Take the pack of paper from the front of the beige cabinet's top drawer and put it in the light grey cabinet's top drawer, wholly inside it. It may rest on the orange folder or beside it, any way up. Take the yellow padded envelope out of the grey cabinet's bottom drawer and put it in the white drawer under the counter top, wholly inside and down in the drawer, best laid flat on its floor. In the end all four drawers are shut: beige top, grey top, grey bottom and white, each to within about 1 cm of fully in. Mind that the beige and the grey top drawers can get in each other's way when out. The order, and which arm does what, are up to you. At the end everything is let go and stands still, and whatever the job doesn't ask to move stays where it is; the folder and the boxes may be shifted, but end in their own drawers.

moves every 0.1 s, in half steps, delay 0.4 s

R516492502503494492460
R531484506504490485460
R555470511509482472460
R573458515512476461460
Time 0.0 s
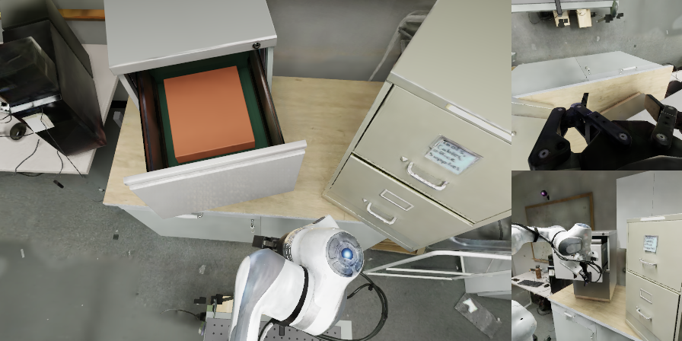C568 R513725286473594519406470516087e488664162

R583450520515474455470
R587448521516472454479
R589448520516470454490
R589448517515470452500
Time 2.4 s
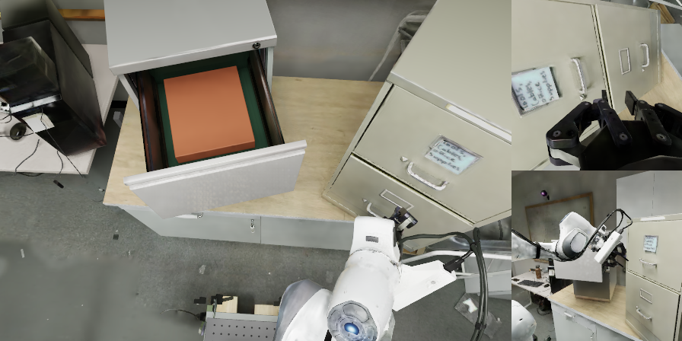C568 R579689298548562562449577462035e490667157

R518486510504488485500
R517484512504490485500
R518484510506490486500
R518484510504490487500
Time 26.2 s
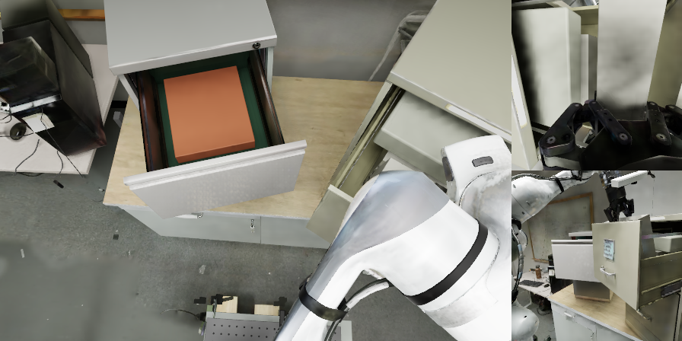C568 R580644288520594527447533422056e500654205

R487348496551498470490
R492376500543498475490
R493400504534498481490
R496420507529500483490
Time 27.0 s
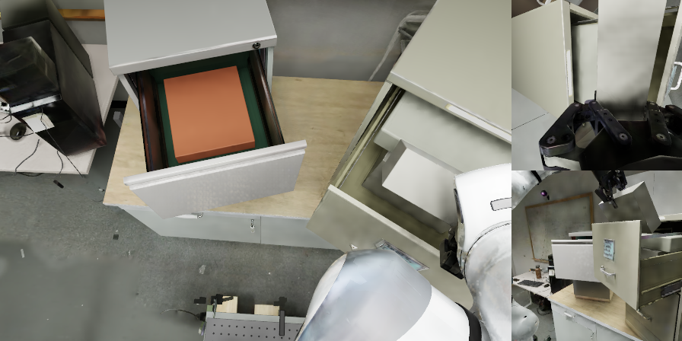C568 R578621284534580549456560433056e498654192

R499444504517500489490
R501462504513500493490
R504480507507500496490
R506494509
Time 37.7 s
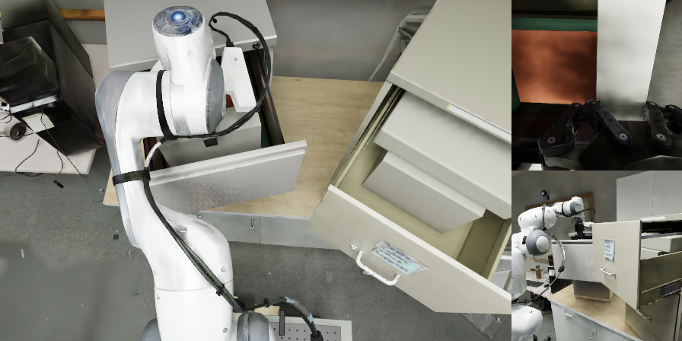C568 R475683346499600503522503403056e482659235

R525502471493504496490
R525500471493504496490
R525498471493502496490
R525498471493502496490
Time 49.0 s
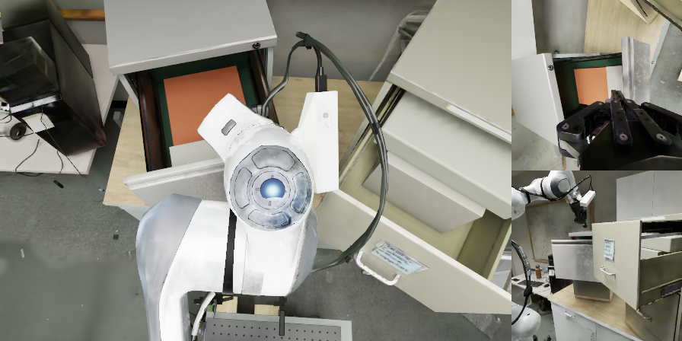C568 R506644321499583556504556417002e493655185

R519530404516536499500
R502538398514538497500
R493542407514536497500
R486548408514538495500
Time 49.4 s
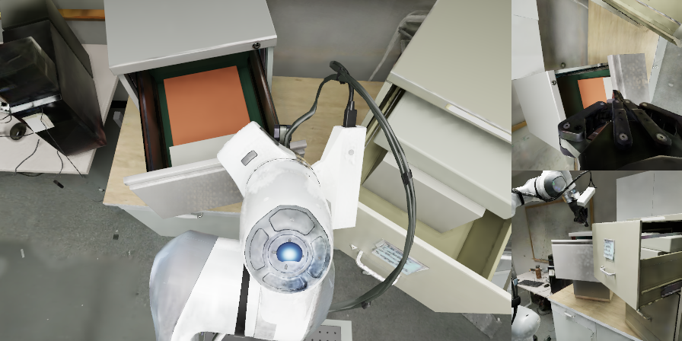C568 R514643313505579561495561421000e492658174

R486554408514540495500
R486556413511538495500
R514560422510534496500
R544564430510532496500
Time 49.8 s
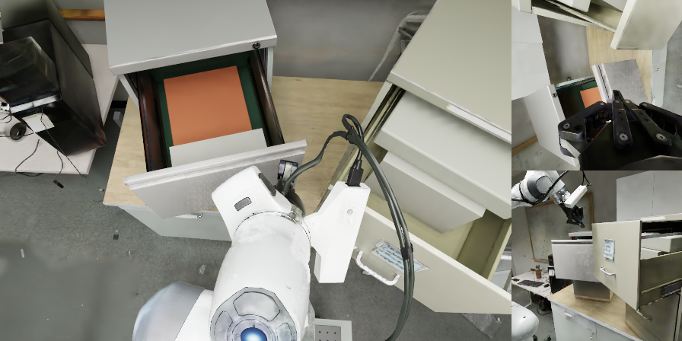C568 R515644300515576563482565426000e487664161

R566566439509530497500
R580564450509524497500
R587562463506520497500
R591560470506516497500
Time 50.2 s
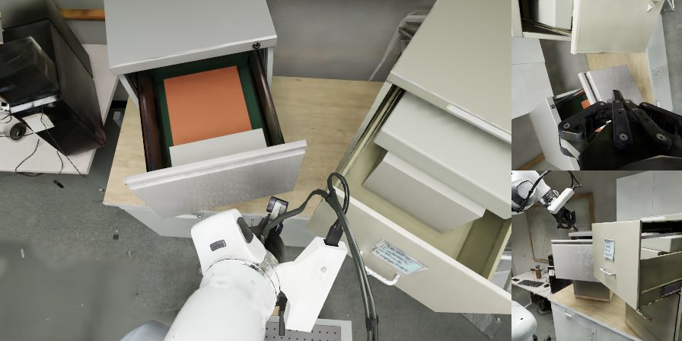C568 R513649288527573562471568432000e480671151

R568548478506512497500
R568544490506510497500
R575542497504508496500
R578542500503508497500
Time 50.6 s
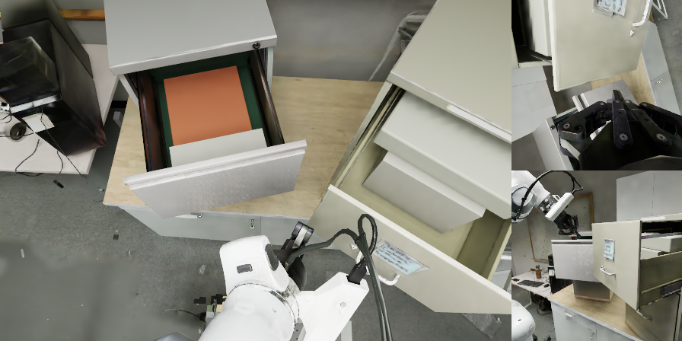C568 R524656281535572560464569437000e476676146

R575536525501506496500
R567526552
R546518550
R547516563
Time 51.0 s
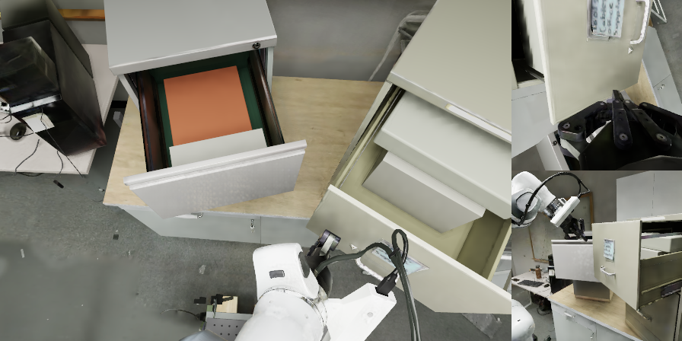C568 R535661279537572559460570440000e476677145

R553508569
R558502572
R567500583
R576500599
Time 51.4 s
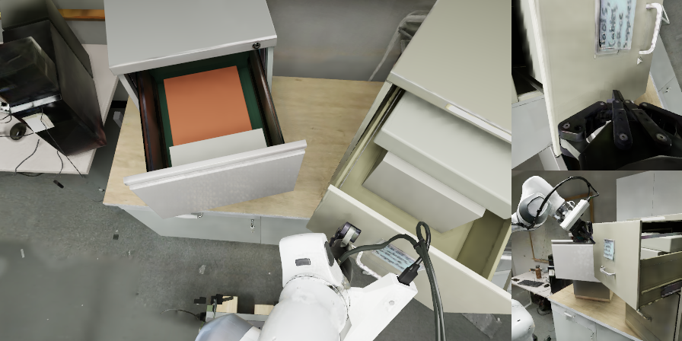C568 R543664284538571558459570441000e478674148

R582500607
R586500615
R589500617
R586500615
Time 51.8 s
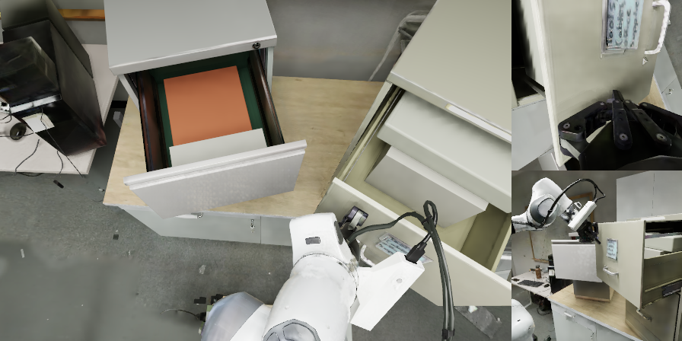C568 R547665291539572558459569441000e480669153

R586500615
R584500613
R582500610
R580500612
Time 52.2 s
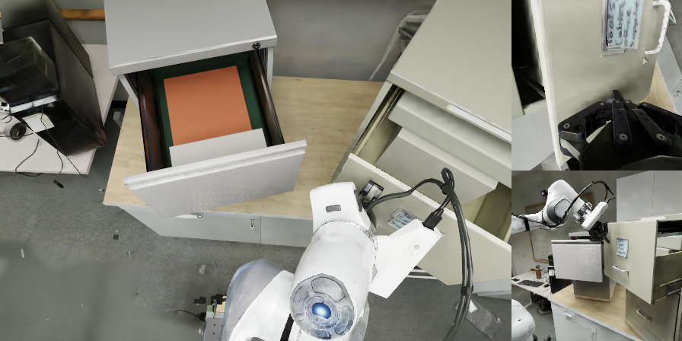C568 R556665303539572558459569441000e484663163

R579500613
R576500610
R573500604
R569500600
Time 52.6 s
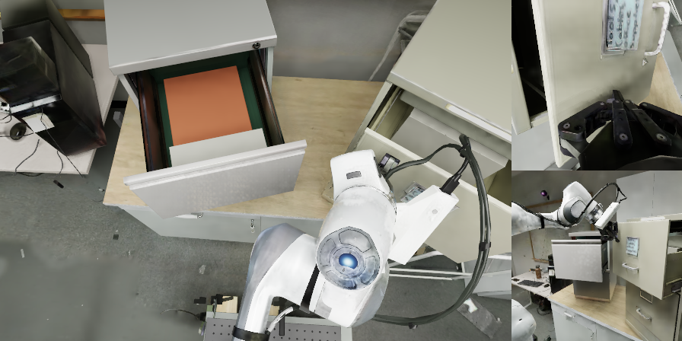C568 R564665315539572557459569440000e489657175

R554500579
R547500569
R541498563
R537498559
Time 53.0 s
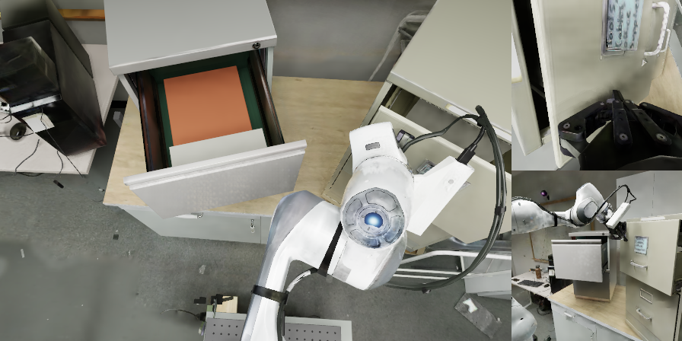C568 R572665326539572557459569440000e492654188

R536498557
R535498553
R528498546
R528498543
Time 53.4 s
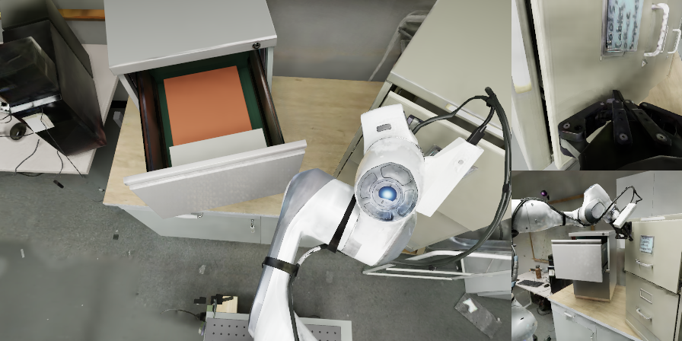C568 R577665333539572557459569440000e494653196

R525498540
R525498540
R526498541
R525498540
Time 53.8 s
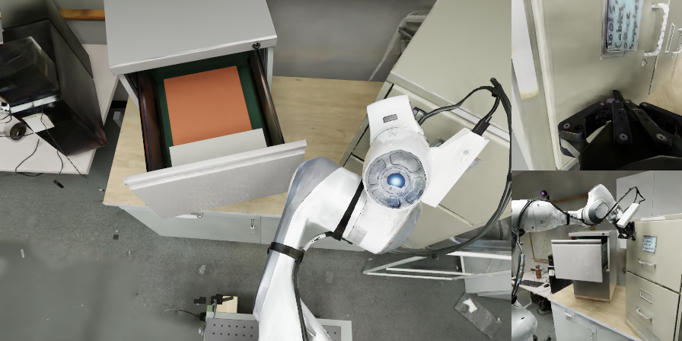C568 R580665336539573557459569440000e495653201

R525498540504500496500
R525498540504500496500
R525498540504500496500
R525498540504500493500
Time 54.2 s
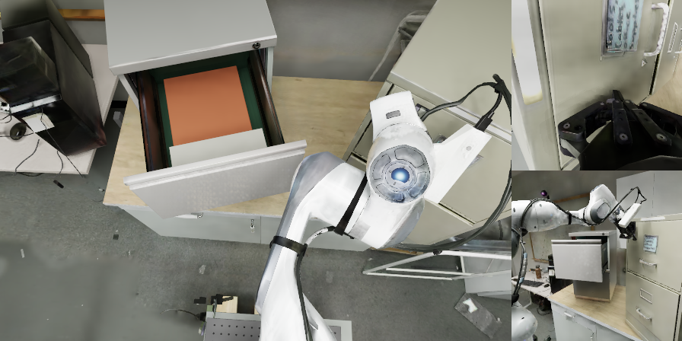C568 R581665338538573557459569440000e496653203

R525498540504500493500
R525498540504500493500
R525498540504500493500
R525498540504500493500
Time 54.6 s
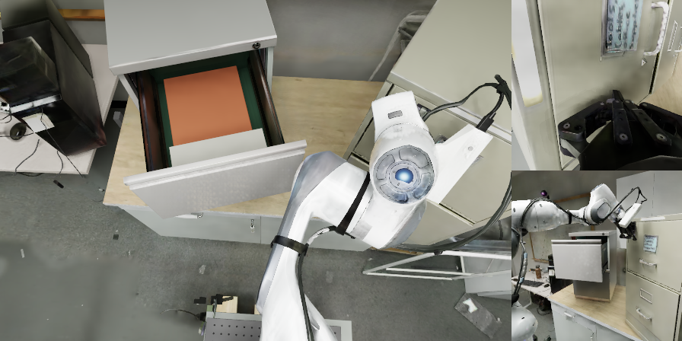C568 R581665338537573557458568440000e496653203

R505502520504496493500
R487506498504494493500
R466510477503490494500
R446514455504488496500
R426520432503484497500
R430518439503486497500
R425522434503484500500
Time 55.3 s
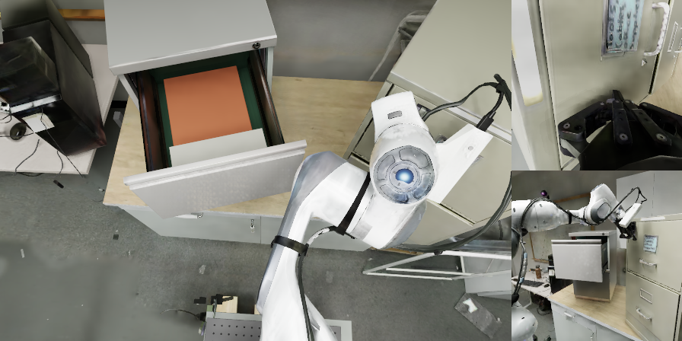C568 R581665338538573557460568439000e496653202

R421526429501484499500
R415532424500482500500
R427530437500486500500
R420532438500482500500
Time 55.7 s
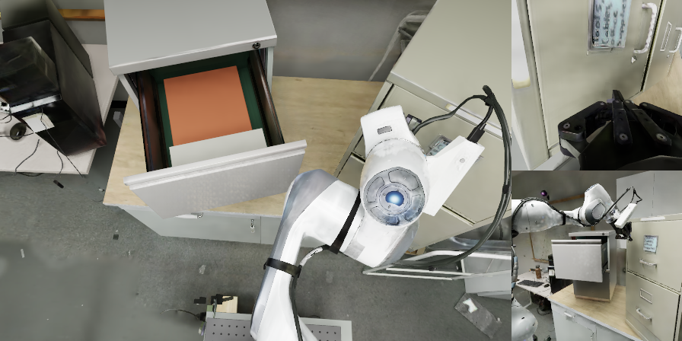C568 R575665332536572559463569438000e494653194

R412536441499478499500
R402542439497472500500
R417538449497478500500
R409540455497472500500
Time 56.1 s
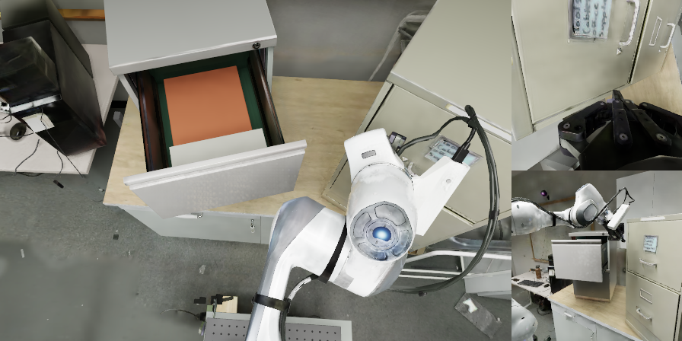C568 R567666324532572562467570436000e493655182

R400544463496468501500
R390548467496464501500
R382548470497460503500
R379548470496460504500
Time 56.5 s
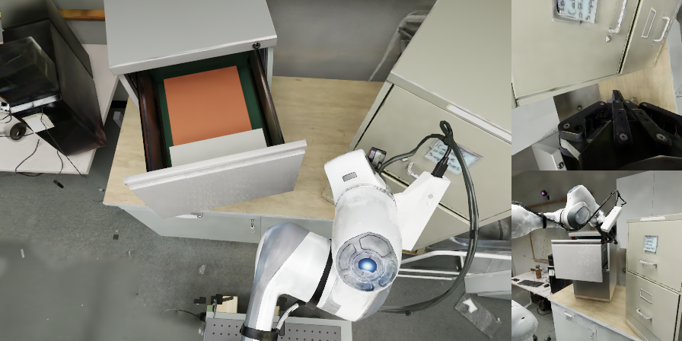C568 R558669318526572564473570433000e492658173

R376548470497458506500
R377546471498460507500
R376544473500462506500
R376542473500464506500
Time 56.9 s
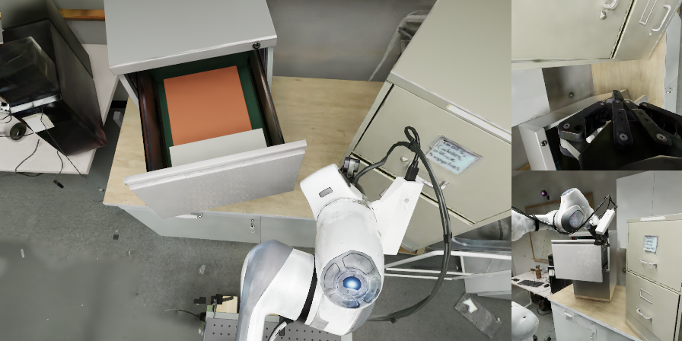C568 R546672315518573566485568429000e494662165

R401536476500472506500
R401534479500476506500
R397534480501476504500
R384534481501474504500
